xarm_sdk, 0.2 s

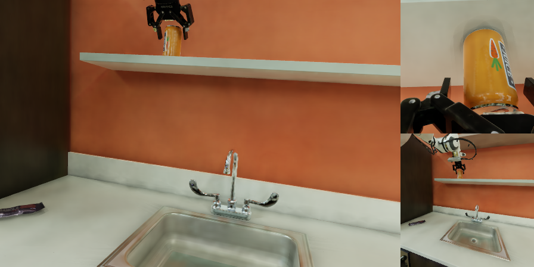R 762 -10 575, 50 -2 -87, 2 100 -1, 84. Camera -79 -378 402, 95 28 -15, 30 -95 7
arm.set_servo_cartesian([762.5, -9.5, 574.8, -179.4, 30.0, 179.0])
arm.set_gripper_position(850)

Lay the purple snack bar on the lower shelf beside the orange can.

arm.set_servo_cartesian([722.6, -9.0, 582.4, -179.8, 29.9, 178.7])
